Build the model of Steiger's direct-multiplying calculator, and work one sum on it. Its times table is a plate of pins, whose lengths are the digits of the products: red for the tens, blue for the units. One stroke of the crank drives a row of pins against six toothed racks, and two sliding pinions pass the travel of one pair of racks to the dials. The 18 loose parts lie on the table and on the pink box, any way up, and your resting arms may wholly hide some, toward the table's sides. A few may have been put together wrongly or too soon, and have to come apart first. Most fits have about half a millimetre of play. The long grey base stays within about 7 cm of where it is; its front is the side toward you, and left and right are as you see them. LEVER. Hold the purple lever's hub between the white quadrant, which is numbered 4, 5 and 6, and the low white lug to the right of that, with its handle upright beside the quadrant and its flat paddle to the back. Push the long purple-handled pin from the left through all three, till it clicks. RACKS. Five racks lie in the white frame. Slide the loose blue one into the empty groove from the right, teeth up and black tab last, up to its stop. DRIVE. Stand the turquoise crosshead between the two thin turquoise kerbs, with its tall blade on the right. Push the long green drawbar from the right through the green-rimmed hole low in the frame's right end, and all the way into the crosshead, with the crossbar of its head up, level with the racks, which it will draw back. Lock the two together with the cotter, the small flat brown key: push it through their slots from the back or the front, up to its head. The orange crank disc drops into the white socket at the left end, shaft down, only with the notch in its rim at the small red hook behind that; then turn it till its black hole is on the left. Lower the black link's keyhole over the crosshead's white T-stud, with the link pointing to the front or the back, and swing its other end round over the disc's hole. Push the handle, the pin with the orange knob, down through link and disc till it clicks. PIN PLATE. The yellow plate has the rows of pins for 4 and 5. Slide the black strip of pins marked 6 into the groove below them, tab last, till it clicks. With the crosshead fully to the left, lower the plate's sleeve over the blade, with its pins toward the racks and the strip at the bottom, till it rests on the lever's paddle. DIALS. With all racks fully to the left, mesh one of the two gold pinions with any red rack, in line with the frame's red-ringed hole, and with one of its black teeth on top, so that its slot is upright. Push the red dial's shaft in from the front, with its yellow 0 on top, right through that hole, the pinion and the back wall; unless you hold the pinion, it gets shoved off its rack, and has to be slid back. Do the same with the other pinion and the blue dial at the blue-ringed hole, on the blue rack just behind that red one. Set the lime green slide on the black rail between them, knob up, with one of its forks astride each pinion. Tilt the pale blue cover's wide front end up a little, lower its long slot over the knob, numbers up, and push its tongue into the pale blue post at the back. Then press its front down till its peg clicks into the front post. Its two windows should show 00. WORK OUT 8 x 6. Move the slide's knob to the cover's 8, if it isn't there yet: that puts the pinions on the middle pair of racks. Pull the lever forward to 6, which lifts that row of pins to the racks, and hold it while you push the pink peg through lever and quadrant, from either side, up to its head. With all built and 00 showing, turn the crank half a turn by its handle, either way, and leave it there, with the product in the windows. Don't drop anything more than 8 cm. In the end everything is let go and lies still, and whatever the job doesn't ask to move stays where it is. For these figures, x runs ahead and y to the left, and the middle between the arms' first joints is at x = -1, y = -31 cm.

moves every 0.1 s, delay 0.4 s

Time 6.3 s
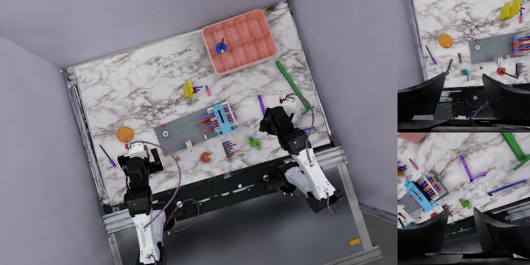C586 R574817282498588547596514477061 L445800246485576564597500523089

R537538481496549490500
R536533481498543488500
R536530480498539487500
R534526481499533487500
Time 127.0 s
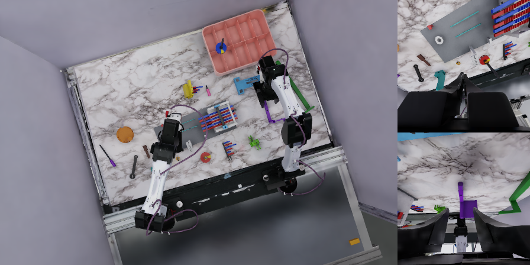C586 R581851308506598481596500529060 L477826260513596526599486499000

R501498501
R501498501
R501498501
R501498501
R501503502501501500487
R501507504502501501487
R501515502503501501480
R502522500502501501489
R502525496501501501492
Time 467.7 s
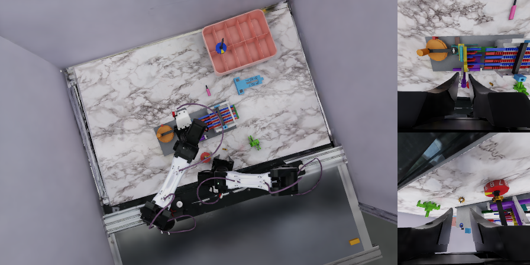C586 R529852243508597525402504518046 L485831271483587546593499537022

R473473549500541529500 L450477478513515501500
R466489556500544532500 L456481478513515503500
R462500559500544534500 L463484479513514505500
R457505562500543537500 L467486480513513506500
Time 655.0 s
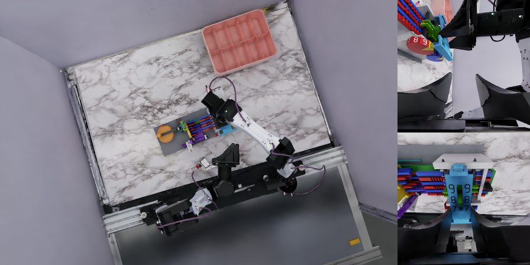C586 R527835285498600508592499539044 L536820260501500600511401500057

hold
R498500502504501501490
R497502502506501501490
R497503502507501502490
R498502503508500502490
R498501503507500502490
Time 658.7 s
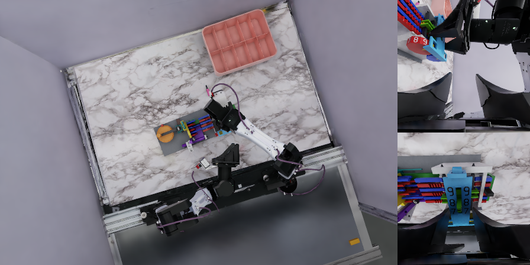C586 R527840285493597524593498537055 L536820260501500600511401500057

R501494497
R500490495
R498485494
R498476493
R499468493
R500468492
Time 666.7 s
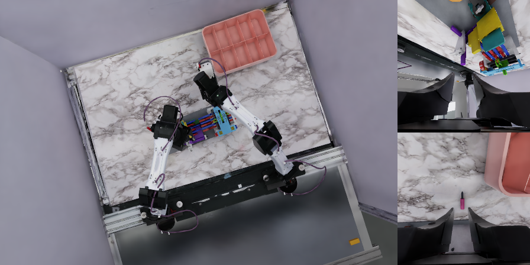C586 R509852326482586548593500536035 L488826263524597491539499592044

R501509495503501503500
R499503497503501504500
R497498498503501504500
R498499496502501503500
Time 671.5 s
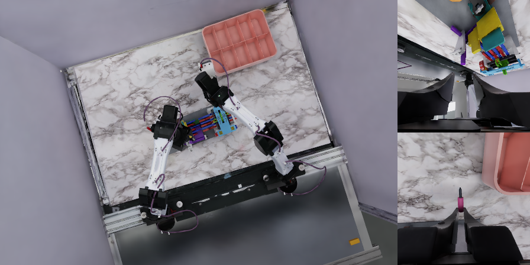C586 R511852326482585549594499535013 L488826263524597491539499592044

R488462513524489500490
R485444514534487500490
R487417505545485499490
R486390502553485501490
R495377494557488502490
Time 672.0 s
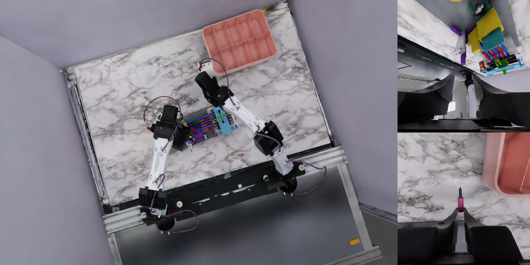C586 R510852327481584551593498538013 L488826263524597491539499592044

R503374488557492502490
R517387476554496500490
R525399465551498498490
R530424449545496494490
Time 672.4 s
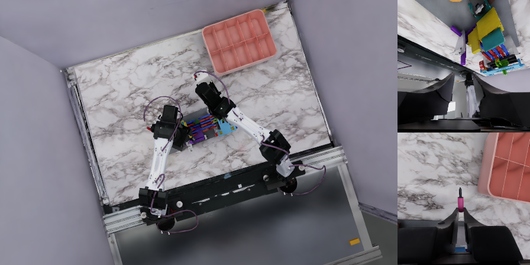C586 R508838325473565571584480551013 L488826263524597491539499592044

R532441437541494490490
R524471429535488484490
R515495426529484479490
R504520430523480474490
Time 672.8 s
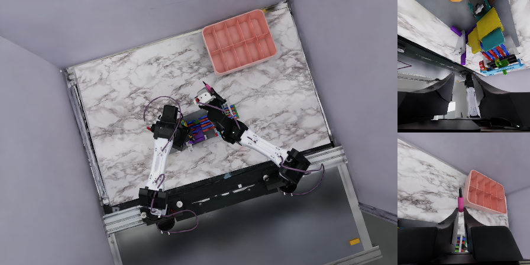C586 R512809313463524589575452545013 L488826263524597491539499592044

R497535434519477471490
R497541439517475471490
R497541440516474472490
R498535444515474477490
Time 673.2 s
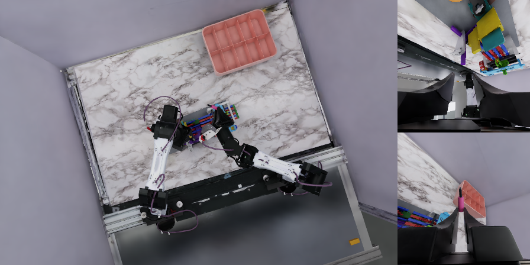C586 R517808293450510586556428541013 L488826263524597491539499592044

R498530447514474481490
R495527457512478488490
R491527465510481492490
R484528480506488497490
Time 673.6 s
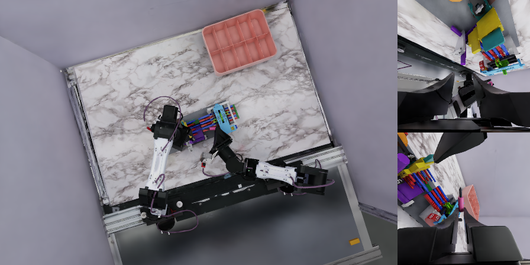C586 R516825273434519573516409539013 L488826263524597491539499592044

R481527491503493500490
R481520499501497503490
R480511502500499505490
R480498503500500508490
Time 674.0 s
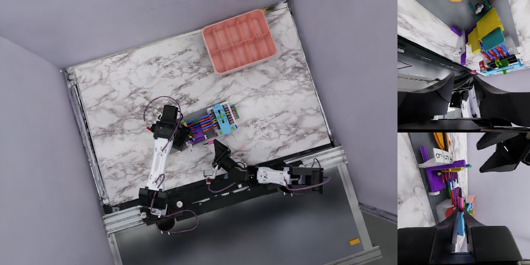C586 R515837261424526559490405530013 L488826263524597491539499592044

R481492503500500509490
R488490502500500508490
R493490502500500507490
R495490501500500506490
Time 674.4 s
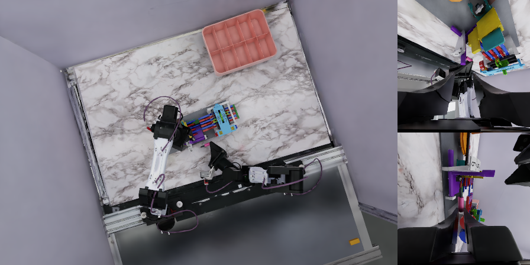C586 R511849259424532556481406528013 L488826263524597491539499592044

R495489500500500506490
R495490500500500506490
R495490500500500506490
R496491500500500505490
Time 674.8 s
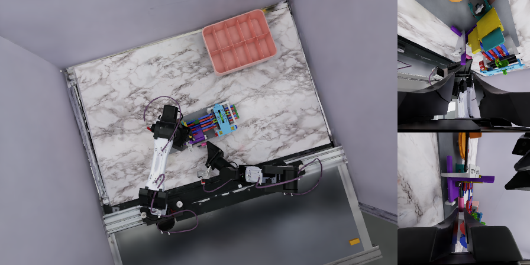C586 R508849260423531556483405528013 L488826263524597491539499592044

R497494500500500504490
R499497500
hold
hold
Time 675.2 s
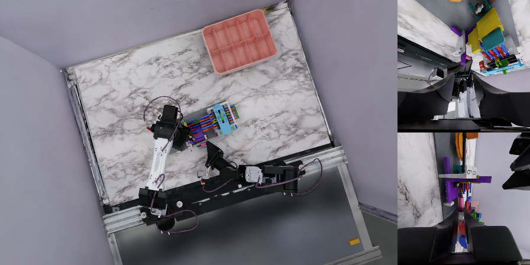C586 R507847260422528556486405528013 L488826263524597491539499592044

R501502500
R501502500
R501502500
R501502500
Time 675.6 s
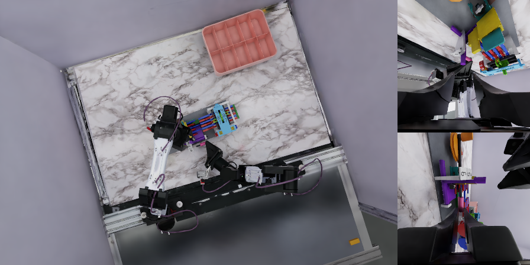C586 R507846260422526556488405527013 L488826263524597491539499592044

R501502500
R501502500
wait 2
L502503501
L504507503501500500500
L505513503502500499492
L504518503502499499492
L505519502501499500495
L507517502
L508513502
L507512500
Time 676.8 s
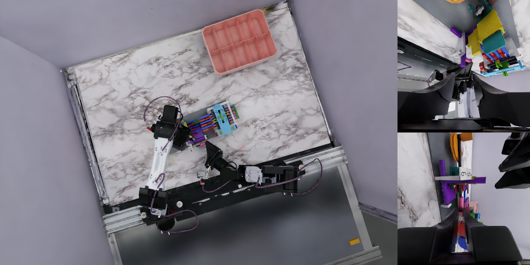C586 R507846260422526556488405527013 L488829263524597491539499592040

L506508499501500500500
L505505499
L504501499
L504500499
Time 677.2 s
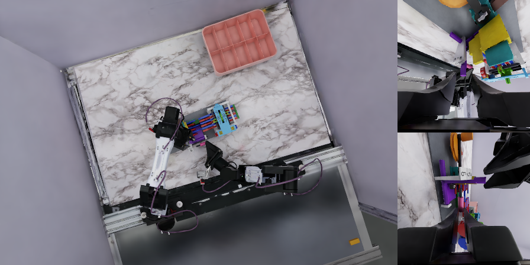C586 R507846260422526556488405527013 L489835263524597490538500592037

L503499500
L503498500
L503498500
L503498499
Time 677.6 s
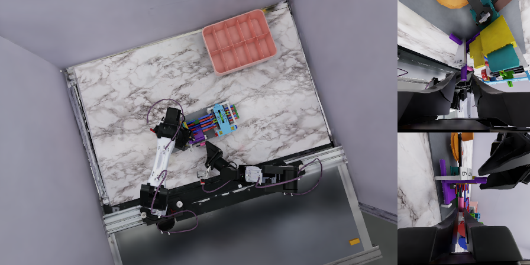C586 R507846260422526556488405527013 L489837262523597491539500592037

L502499499
L502499499
hold
hold
hold
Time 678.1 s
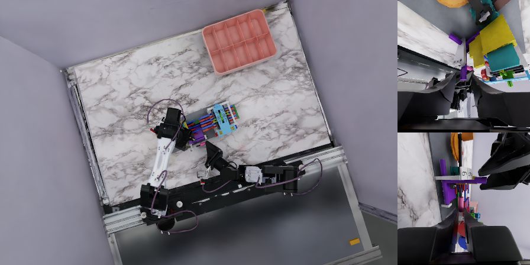C586 R507846260422526556488405527013 L490837262523597491539499592037

hold
L499501500499500500463
L500500500499500500463
L500500500499500500476
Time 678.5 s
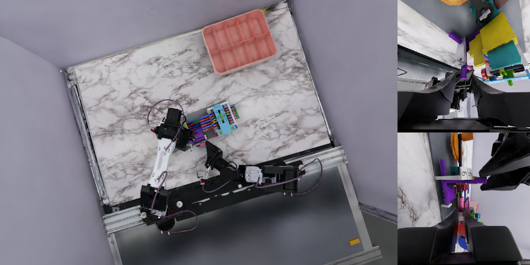C586 R507846260422526556488405527013 L490837262523597491538499592037

L500500501500500500487
L500500501500500500487
L500500501500500500487
hold
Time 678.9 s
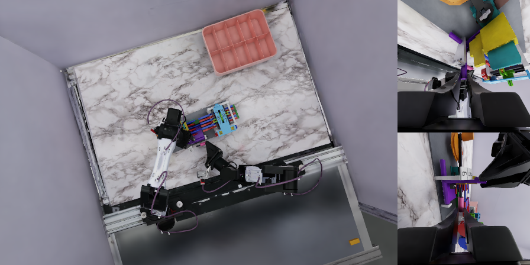C586 R507846260422526556488405527013 L490837262523597491538499592014

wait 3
L500500503503500501490
L501500505507499502490
L502500503512499504490
L503500500516498505490
L504500498519498506490
L504500498520498507490
L503501498520498507490
L503501498520498507490
L503501498519498506490
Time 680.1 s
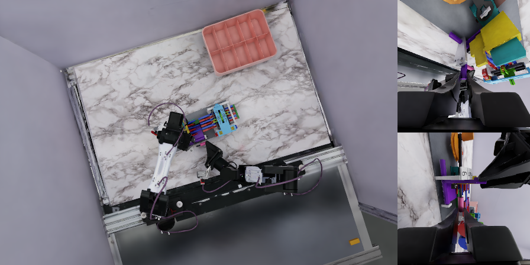C586 R507846260422526556488405527013 L491837260519598501538492592014

L503501497518498506490
L503502497516498505490
L503502496514499504490
L502502496510500503490
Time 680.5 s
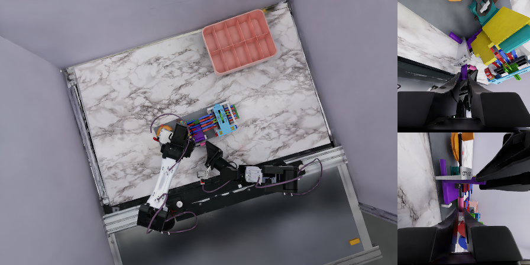C586 R507846260422526556488405527013 L492837256513598515539481590014

L502502496507500502490
L501501497504500501490
hold
hold
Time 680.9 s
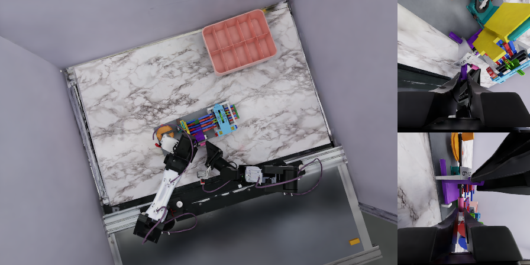C586 R507846260422526556488405527013 L494838253508596528540472587014

hold
hold
hold
hold
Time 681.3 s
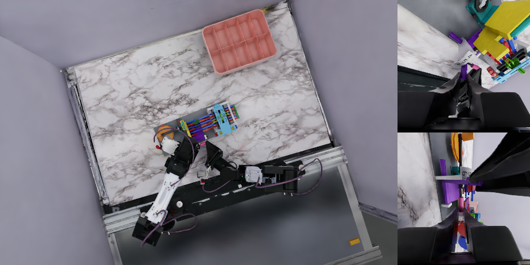C586 R507846260422526556488405527013 L494838252506595531541469586014

hold
hold
hold
R498501500
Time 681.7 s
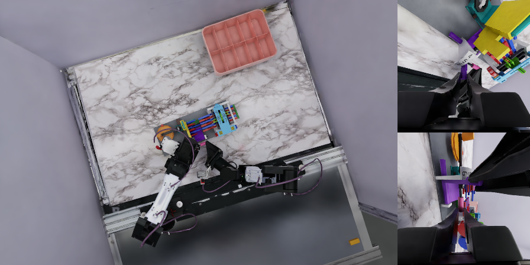C586 R507846260422526556488405527013 L494839252507595532541468586014

R497501500500499499490
R497501500
R497501499
R497500500
R497500500
R497500500
R497499500
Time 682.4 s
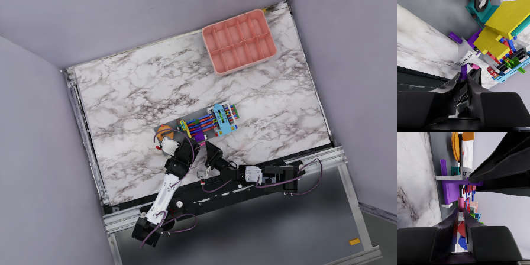C586 R507847260422527556487405528013 L494839252507595532541468586014

R497498500
R497498500
R497497500
R498497500
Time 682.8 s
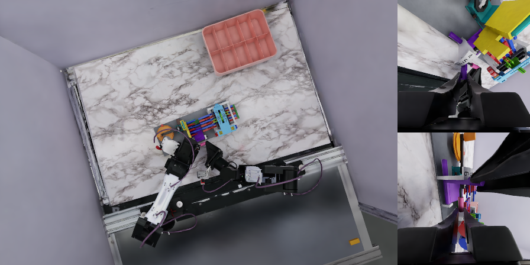C586 R507847260422528556486405528013 L494839252507595532541468586014

R499498500
hold
hold
R500499501
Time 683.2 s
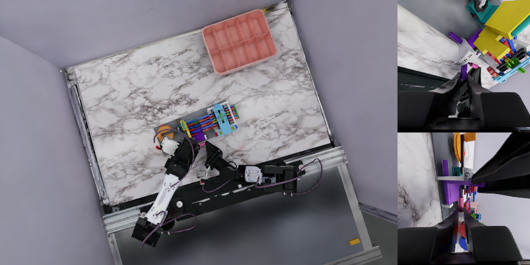C586 R506847260422528556486405528013 L494839252507595532541468586014

R500499502
R498499500
R495499498
R492498496
R492499497
R495501497
R497501497
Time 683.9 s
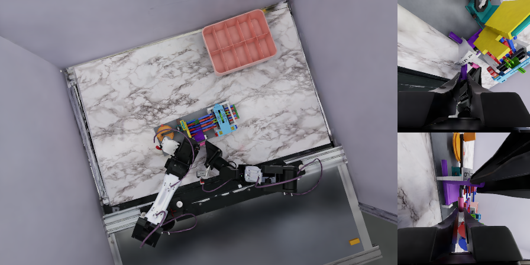C586 R506847260422527556487405528013 L494839252507595532541468586014

R498500496
R498500496
R498500496
R498500496
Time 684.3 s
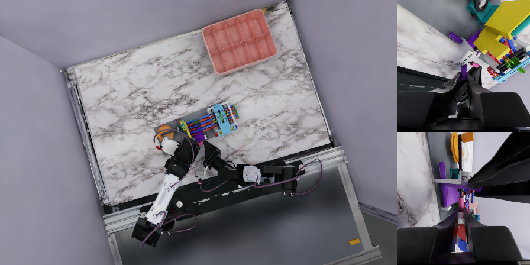C586 R505847261422527557487405528013 L494839252507595532541468586014

R498500496
R498500496
R498500496
R498500497
R498500497
R498500498
R498500498
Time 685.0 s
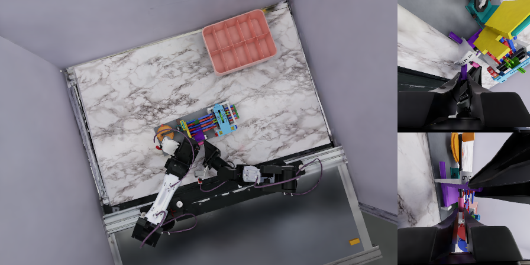C586 R505847260423527557487405527013 L494839252507595532541468586014

R498500498
R498500498
R498500498
R498500498
R498500498
R498500498
R498500498
R498499498
R498499498
R496499498
R494500497
R492499496
R489499495
R490498494
R490497494499497502490
R490497494498496502490
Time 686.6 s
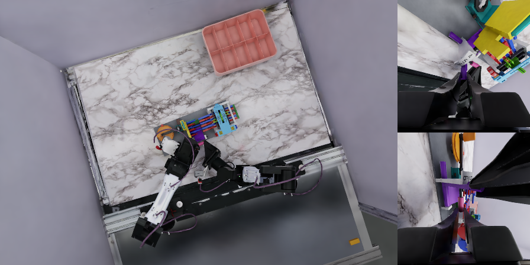C586 R505847260424528558486405527013 L494839252507595532541468586014

R490497494498496502490
R490497494498496502490
R490497494498496502490
R490497494498496502490
